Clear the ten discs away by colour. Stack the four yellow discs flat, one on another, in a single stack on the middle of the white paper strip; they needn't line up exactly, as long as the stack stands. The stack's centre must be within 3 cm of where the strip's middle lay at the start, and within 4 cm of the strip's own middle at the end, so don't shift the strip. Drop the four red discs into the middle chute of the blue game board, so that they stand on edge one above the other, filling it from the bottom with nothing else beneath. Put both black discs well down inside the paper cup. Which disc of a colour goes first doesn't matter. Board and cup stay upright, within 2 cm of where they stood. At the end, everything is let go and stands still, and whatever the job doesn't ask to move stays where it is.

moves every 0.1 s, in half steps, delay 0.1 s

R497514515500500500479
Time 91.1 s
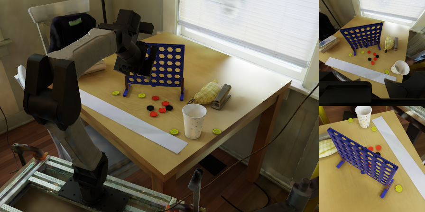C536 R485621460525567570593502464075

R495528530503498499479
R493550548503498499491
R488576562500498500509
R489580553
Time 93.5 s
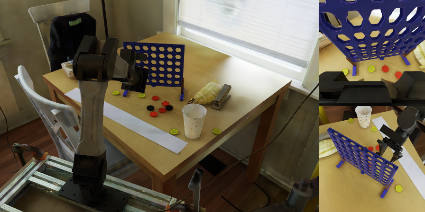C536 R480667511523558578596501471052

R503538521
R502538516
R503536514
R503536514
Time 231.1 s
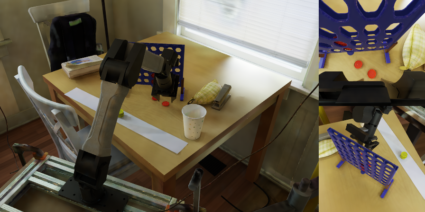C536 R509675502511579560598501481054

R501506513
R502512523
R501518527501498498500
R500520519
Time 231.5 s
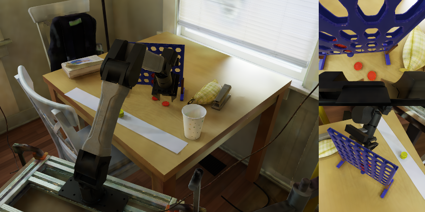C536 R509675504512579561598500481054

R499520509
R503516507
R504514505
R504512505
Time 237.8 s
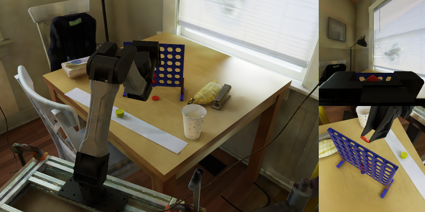C536 R496621520512462592599499487028

R494428527525496498490
R491446528519496500490
R491460521513494502490
R491464518511494502490
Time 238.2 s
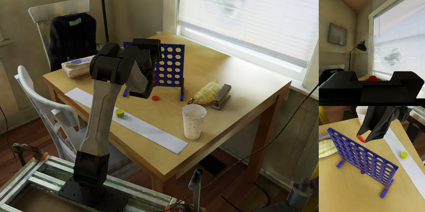C536 R497617523512455588599498486028

R494460517512494500490
R492460519512494500490
R493462522509494501490
R491464521509494501490
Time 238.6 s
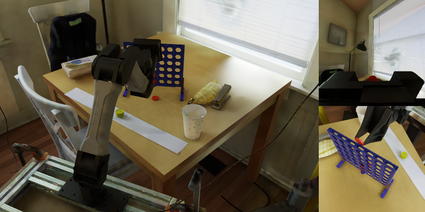C536 R497617526512454588599498486028

R489464517509494501490
R490466512506494502490
R489468510506496502490
R488468507506494502490
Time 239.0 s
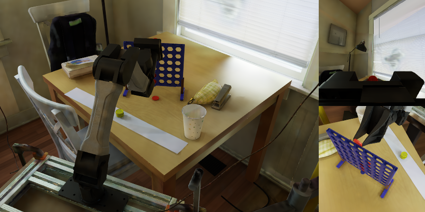C536 R497617527511453588599498486028

R490468508506494502490
R488468507506494502490
R488472507504494501490
R490480505
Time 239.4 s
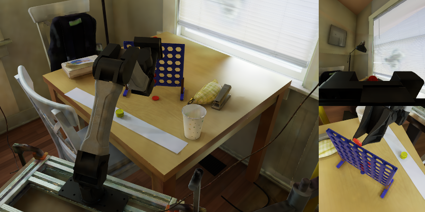C536 R497614528511451587599499487028

R494488501
R498490499
R499490497
R501488496
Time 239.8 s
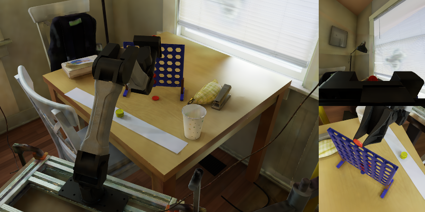C536 R496614529510452587599500488028

R502488497
R502488497
R501488496
R499488497
R499490497
R501488496
R502490497
R499490497
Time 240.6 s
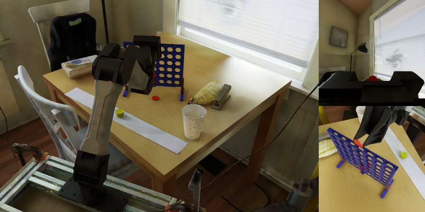C536 R496614529510452587599500489028

R498494499
hold
hold
hold
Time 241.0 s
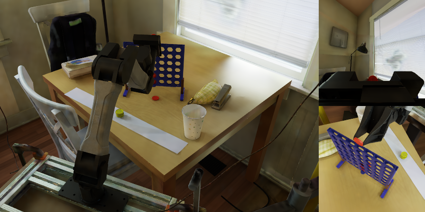C536 R496613528510451587599499489028

R502510501
R502516504497502501490
R502516504
R502520504
R502524504
R503530507496500502490
R503536507493500503490
R505536508493500503490
R503536507494500501490
R503536507494500501490
R503536507494500501490
R503536507493500503490
R503536507493500503490
R502536508494500501490
R501532506
R501522506
R500504500
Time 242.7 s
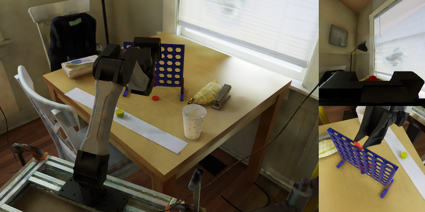C536 R496617529510454588599500489028

hold
hold
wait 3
R500498500500500500514
R500498500500500500514
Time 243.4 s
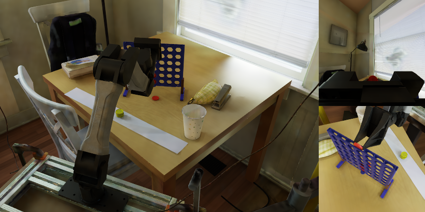C536 R496618529510454588599500489028

R500498500500500500512
hold
hold
hold
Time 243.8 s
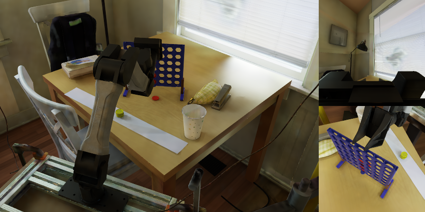C536 R496618529510454588599500489040

hold
hold
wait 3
R496478469504500501500
R492458440508500498500
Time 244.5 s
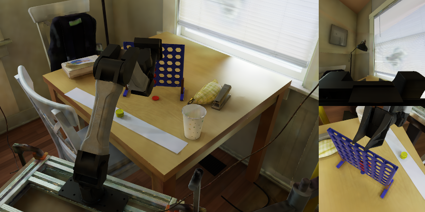C536 R496618529510454588599500489040

R486458412506500499500
R486446400507500497500
R490442410509500497500
R493468416493502500500
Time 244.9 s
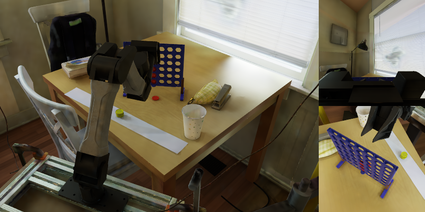C536 R494617518511456589599500488040

R492502421475502502500
R491542430458502506500
R497568443450502508500
R500568467460502507500
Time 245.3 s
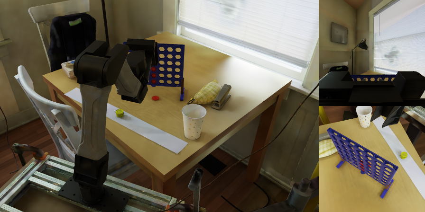C536 R492614506512464592599500487040

R503594473452502507500
R503608473448502507500
R502586475458502506500
R504584476456502505500
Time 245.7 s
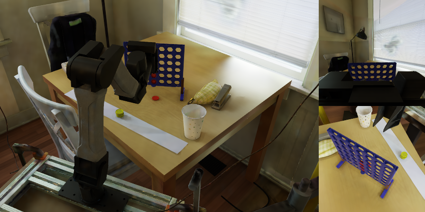C536 R492625502513484598599501487040

R503588478453502505500
R503572481462502504500
R504576483459502504460
R508578488456502505460
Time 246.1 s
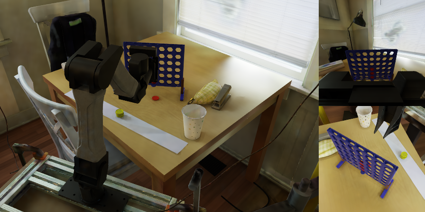C536 R492637500514504599599502486034

R508558491465502503474
R510566499462504504495
R511588502453504505500
R509580501459504504500
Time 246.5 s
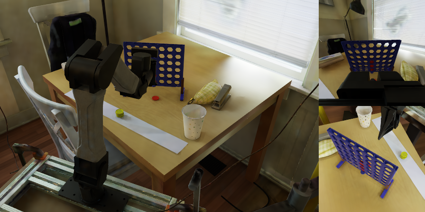C536 R493644500513520597599502486000

R511594502453504505500
R507604504448504507500
R506582506459502504500
R503582509456502505500
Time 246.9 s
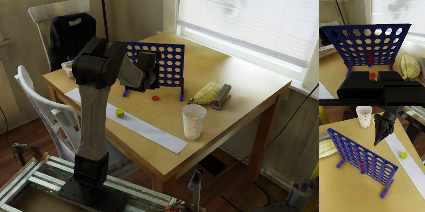C536 R495656504514540591599502484000

R503580507453502505500
R506572513457502503500
R502566511465502503500
R499562502470502502500
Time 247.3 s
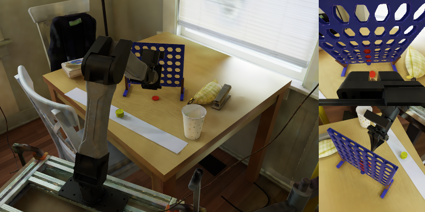C536 R496662508513552584599502483000

R501554503475502502500
R502546504480502501500
R501536506483500501500
R501530506486500500500
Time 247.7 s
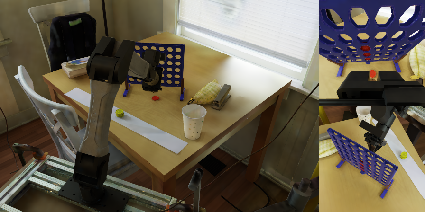C536 R497669511513561579598502482000

R499528504488500500500
R498528506488500500500
R499530504488500500500
R499526502488500500500
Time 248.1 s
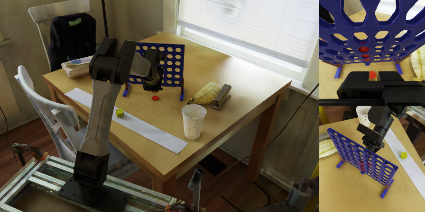C536 R497670513513562577598502482000

R498522496491500499500
R497518493491500499500
R496516495494500498500
R498516496494500498500
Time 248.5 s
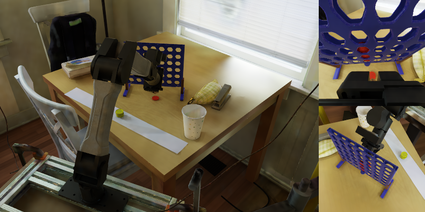C536 R498671513513564576598502482000

R498516496494500498500
R498514496
R499510497
R501504498
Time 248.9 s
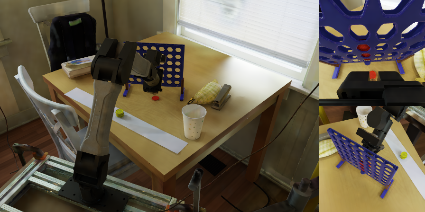C536 R497673512513566574598501482000

hold
hold
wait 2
R501508513
R504514524
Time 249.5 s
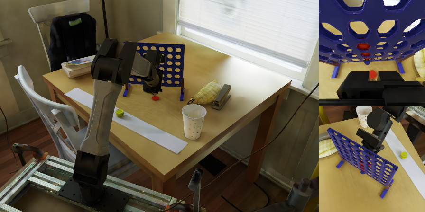C536 R497673513513566574598501482000

R503520528
R500520519
R497518508
R498514503
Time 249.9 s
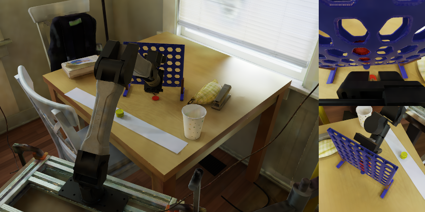C536 R498676516513566574598500482000

R499510504
R499510504
R499510504
R501508506
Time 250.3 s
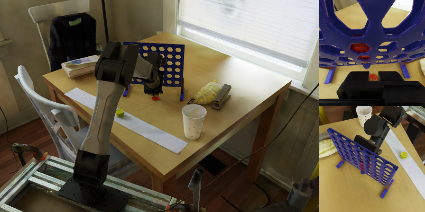C536 R498678516513567573598501482000

R501510506
R500514507
R500512507
R501508506
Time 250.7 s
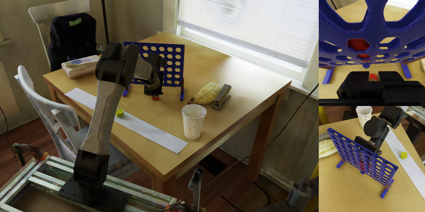C536 R498680516513567573598501482000

R499508502
R497508501
R498508499
R498508499
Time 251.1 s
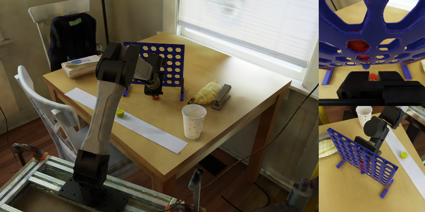C536 R498680517513566574598500482000

R498508499
R497508498
R498508496
R496510495
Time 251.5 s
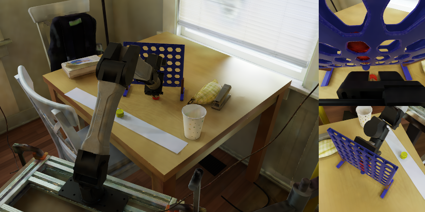C536 R498680518513565575598500482000

R497508493
R497508493
R497508493
R497508493
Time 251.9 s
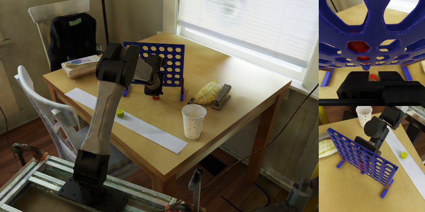C536 R498680518513564575598500482000

R497508493
R497508493
R497508493
R497506493
R497508493
R497506493
R497506493
R497506493
R499506494
R499506494
R499506494
R499506494
R493506474
R486506455
R482506440
R483506439494500501500
R486506448
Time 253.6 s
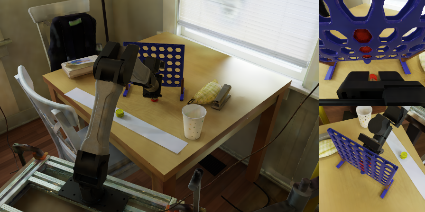C536 R496680513514564576598500482000

R490506465
R492506468
R493504471494500501500
R491506466493500500500
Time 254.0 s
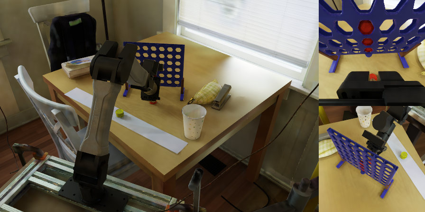C536 R495680508514563576598500482000

R493506467493500500500
R492506468493498500500
R492506468493498500500
R494506470493498500500
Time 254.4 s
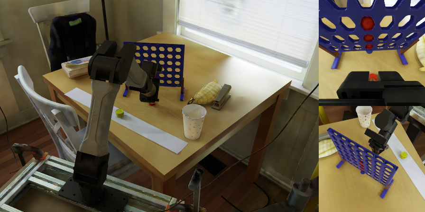C536 R494680505514563576598500482000

R495504475493500500500
R496506481493500500500
R498504484493500500500
R498504484494498501500
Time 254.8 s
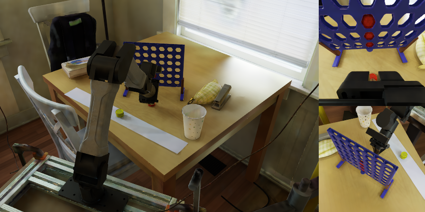C536 R494680504514563576598500482000

R498504484494498501500
R498504484493500500500
R500504486493500500500
R500504486493500500500
R499504487494498501500
R501462496504498498500
R504420505512500496500
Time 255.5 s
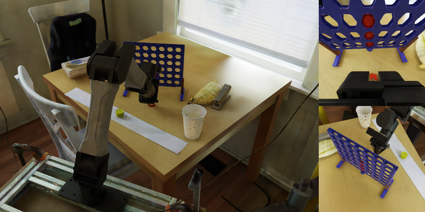C536 R493680503514563576598500482000

R504428501497500498500
R508438510488500500500
R514442523483500501500
R513450528481500500500
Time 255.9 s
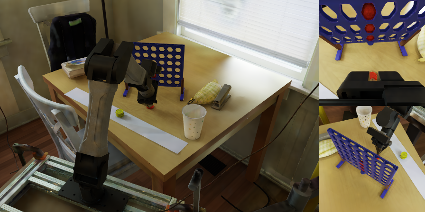C536 R492679498511573568598502482000

R513462528487500498500
R508482517481500500500
R507490512477500502500
R512482522486500500500
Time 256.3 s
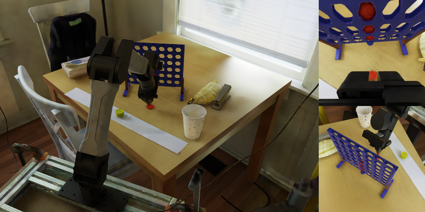C536 R491679497508585552598502481000

R515468529499500497540
R515460531509500494540
R517458540517500492540
R521454552521500490523
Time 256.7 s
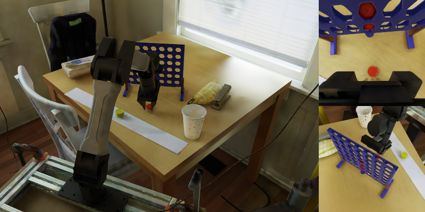C536 R490681493506590543598503480048

R521452559525498490506
R521454556524498492500
R515466546520498491500
R510478528513498494500
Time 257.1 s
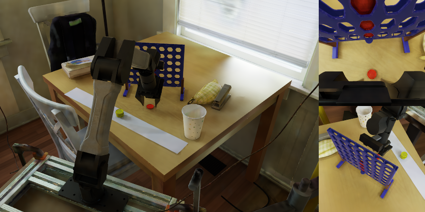C536 R492677499509587549598501480053

R506488516509498497500
R503492509
R502494504
R500496500
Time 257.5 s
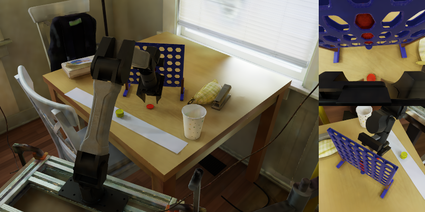C536 R493676501510585552598500481053

R499496497
R499498494
R499498494
R499498494
R499498494
R499498494
R499498494
R499498497
hold
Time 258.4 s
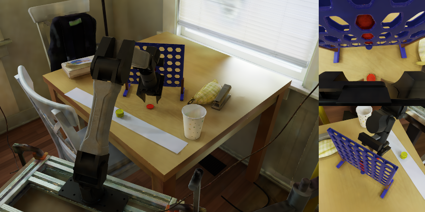C536 R493676501510585552598500481053

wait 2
R497500493492500502500
R494500487486500503500
R492500483481500504500
R491500485479500503500
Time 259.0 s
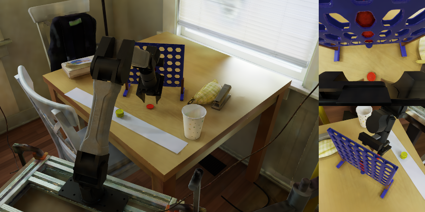C536 R493675500509586550598501481053

R491510485481500504500
R489524483481500504500
R491534485483500503500
R493536488486500503500
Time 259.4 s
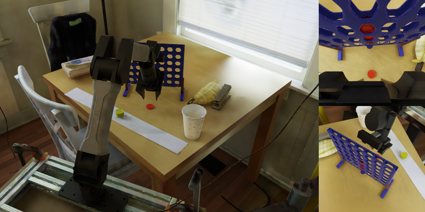C536 R492671499509588546598500481053

R494536494489500502500
R495534497491500503500
R495530497492500502500
R497518498
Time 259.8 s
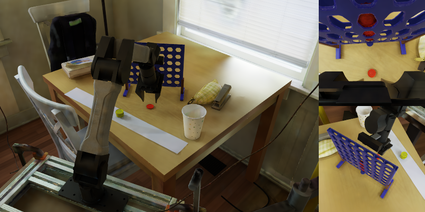C536 R492674498508590543598500481053

R499504502
R501494506
R503494507
R502498504
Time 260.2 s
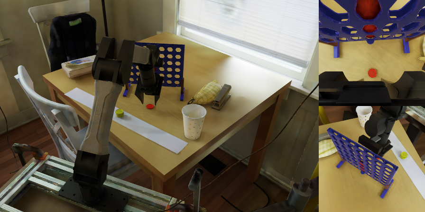C536 R491675497507591541598500481053

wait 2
R502508511
R504514519
R505520522
R502524516
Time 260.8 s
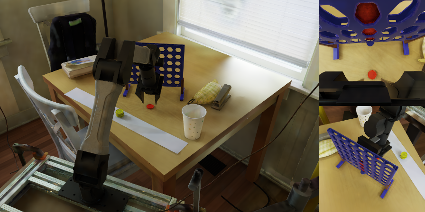C536 R492676499508591542598500481053

R500522507
R501516506
R500514507
R500514507
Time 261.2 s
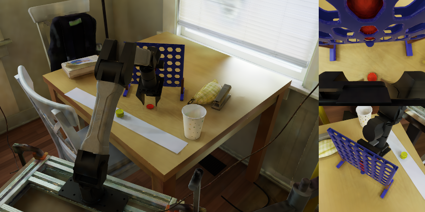C536 R492679500507591541598500481053

R501516506
R499520504
R499522502
R498522499
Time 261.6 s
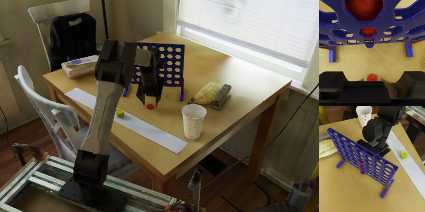C536 R492679501508591542598500481053

R498518496
R498516496
R497516493
R497518493
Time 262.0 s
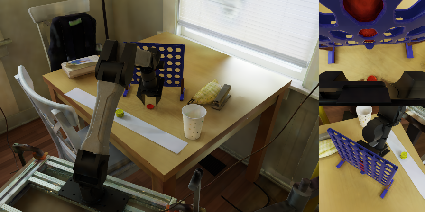C536 R493680502508590543598500481053

R497518493
R495516492
R495514492
R497508493
R499504497
